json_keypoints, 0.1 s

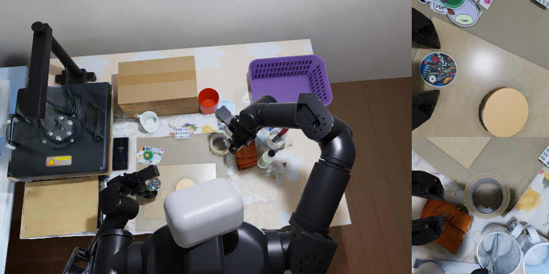R 382 -163 105, 0 0 -100, 59 -81 0, 24. L 273 215 16, 10 -33 -94, -95 -31 0, 67. Camera 77 -13 1296, 29 -2 -96, -9 -100 -1
{"right": {"points": [381.2, -163.6, 225.1, 368.8, -145.4, 105.1, 394.5, -180.6, 105.1]}, "left": {"points": [260.8, 254.5, 128.8, 231.8, 201.5, 16.3, 314.8, 228.4, 16.0]}}

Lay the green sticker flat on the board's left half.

{"right": {"points": [381.3, -163.5, 225.3, 369.0, -145.3, 105.3, 394.5, -180.3, 105.2]}, "left": {"points": [264.1, 254.4, 143.0, 231.3, 200.2, 30.7, 321.3, 229.4, 30.2]}}
